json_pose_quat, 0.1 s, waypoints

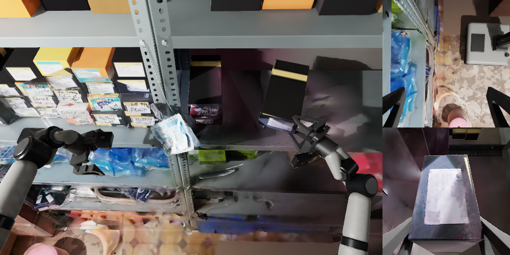R 601 -314 118, 71 71 -1, 1 0 100, 66. L 467 274 81, 2 -44 -90, -100 -5 0, 89. Base. Camera 86 -53 816, 57 7 -82, 7 -100 -4
{"right": {"position": [0.601, -0.314, 0.118], "rotation": [0.268, 0.275, 0.656, 0.650], "gripper": 0.066}, "left": {"position": [0.467, 0.274, 0.081], "rotation": [0.158, 0.705, -0.672, 0.164], "gripper": 0.089}, "base": [0.000, 0.000, 0.000]}

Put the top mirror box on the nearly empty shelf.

{"right": {"position": [0.600, -0.323, 0.110], "rotation": [0.268, 0.282, 0.656, 0.647], "gripper": 0.025}, "left": {"position": [0.467, 0.274, 0.082], "rotation": [0.164, 0.706, -0.670, 0.164]}, "base": [0.000, 0.000, -0.001]}
